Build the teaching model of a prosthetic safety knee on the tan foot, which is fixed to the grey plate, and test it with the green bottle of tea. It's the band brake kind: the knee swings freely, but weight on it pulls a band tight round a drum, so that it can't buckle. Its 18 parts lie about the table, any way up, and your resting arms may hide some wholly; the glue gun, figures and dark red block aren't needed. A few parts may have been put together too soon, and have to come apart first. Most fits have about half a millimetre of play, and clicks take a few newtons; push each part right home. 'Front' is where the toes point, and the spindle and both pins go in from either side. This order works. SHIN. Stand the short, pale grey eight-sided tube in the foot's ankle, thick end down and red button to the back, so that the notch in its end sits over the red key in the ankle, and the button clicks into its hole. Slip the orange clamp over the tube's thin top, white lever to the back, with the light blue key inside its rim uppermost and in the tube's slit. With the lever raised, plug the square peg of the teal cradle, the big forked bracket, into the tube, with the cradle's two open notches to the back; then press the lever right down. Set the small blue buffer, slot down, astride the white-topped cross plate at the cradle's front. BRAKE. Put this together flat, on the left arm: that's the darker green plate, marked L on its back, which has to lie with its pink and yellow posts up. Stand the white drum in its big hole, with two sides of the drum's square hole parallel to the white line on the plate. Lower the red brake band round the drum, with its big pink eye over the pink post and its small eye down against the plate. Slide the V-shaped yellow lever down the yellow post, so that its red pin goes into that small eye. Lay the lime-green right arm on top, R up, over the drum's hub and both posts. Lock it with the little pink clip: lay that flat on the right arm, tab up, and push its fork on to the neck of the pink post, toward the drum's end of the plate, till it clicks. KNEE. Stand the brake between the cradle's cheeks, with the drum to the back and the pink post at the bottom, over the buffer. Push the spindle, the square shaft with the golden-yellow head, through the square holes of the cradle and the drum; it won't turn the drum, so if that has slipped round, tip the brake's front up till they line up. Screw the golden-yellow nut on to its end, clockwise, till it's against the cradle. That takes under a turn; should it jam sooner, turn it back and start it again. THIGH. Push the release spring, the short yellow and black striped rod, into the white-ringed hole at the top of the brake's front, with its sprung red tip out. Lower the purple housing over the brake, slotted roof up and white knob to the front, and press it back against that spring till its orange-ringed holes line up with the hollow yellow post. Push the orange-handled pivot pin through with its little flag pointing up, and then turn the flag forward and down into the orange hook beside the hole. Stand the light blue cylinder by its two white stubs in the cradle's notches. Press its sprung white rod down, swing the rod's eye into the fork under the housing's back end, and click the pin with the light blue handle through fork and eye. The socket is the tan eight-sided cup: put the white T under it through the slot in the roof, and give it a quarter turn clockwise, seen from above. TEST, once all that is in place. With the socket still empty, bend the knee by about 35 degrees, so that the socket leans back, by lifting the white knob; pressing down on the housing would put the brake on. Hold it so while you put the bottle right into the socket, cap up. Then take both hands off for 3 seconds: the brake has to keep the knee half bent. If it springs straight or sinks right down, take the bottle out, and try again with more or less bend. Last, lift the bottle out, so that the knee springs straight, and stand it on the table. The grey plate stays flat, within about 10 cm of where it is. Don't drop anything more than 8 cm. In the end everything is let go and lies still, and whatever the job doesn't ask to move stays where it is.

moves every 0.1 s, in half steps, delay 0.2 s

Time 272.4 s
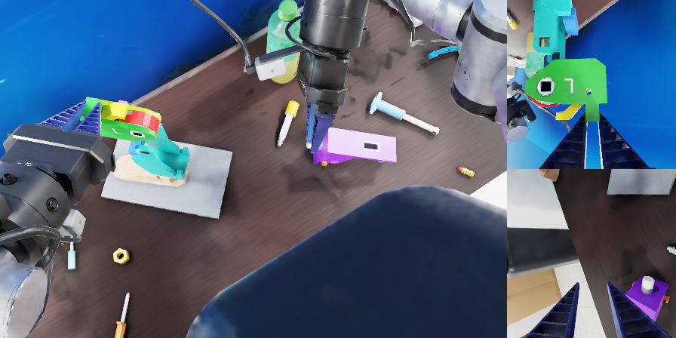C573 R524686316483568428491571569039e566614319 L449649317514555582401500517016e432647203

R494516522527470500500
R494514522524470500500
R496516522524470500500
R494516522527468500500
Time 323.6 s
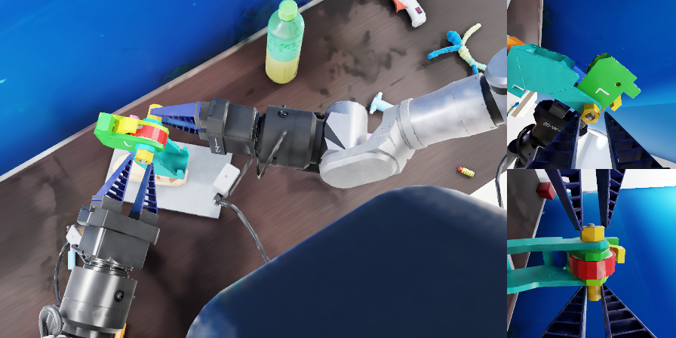C573 R462671323400500508500400499019e582627311 L461671307517500598430430512034e456657174

L497500501500500500474
L497500501500500500474
L499500502500500500474
hold
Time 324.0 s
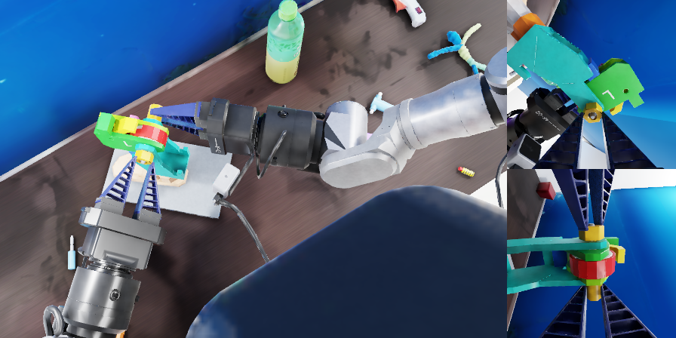C573 R462671323400500508500400499019e582627311 L462671307518500598419443515026e455657174

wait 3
L497500501503500512490
L497500501504500524490
L497500501505500527490
L498498499505498527490
L498500499505498527490
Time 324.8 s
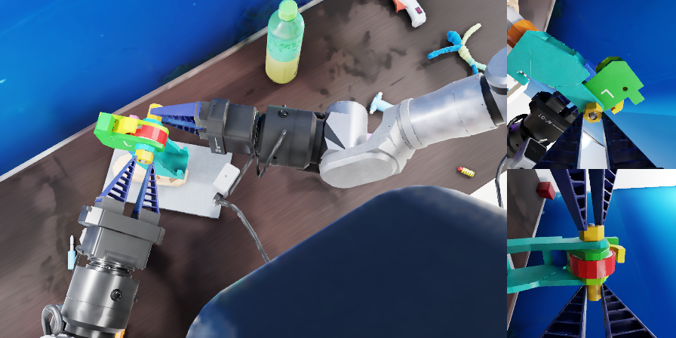C573 R462671323400500508500400499019e582627311 L461671307519500598426434514026e456657174

L498500499505500527490
L497498501505500527490
L497498501506500529490
L498498499506500529490
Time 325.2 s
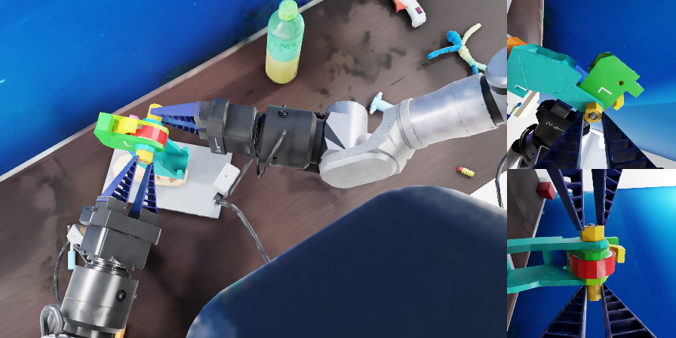C573 R462671323400500508500400499019e582627311 L461671307518500598441420511026e456657174

L498498499505498527490
L497498501505498527490
L497498501505498527490
L498498499505500527490
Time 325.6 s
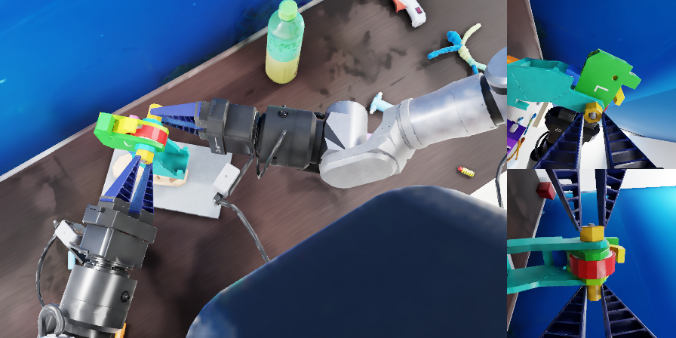C573 R462671323400500508500400499019e582627311 L461671307518500598460409508026e457658174

L498498499507500528490
L497498501504500515490
hold
hold
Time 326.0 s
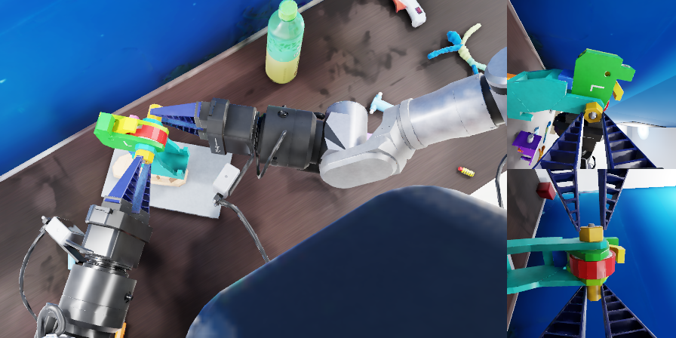C573 R462671323400500508500400499019e582627311 L461671307519500598477403505026e458658174

hold
L498498499503498512490
L500498500506498525490
L498498499505500527490
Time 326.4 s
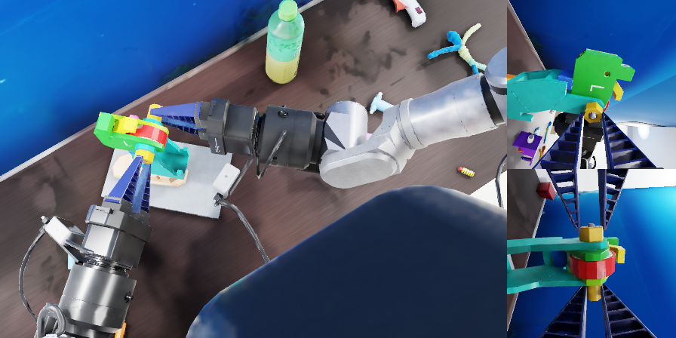C573 R462671323400500508500400499019e582627311 L461671307518500598479402504026e458658174

L498498499505500527490
L500498500506500529490
L500500500500500500490
L500500500500500500490
